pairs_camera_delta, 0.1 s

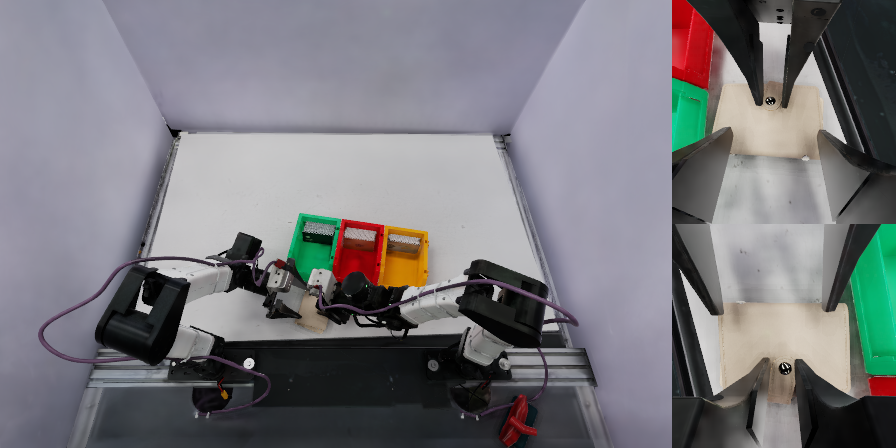R -37 212 945, -80 9 59, 28 -82 50, 19. L -86 192 927, 92 35 17, -21 83 -52, 69. Camera 957, 1 -52 -86

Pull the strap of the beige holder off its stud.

R: position x=+0 y=+7 z=+5 rotation rx=-0.2 ry=+1.0 rz=-0.4 grip=-11
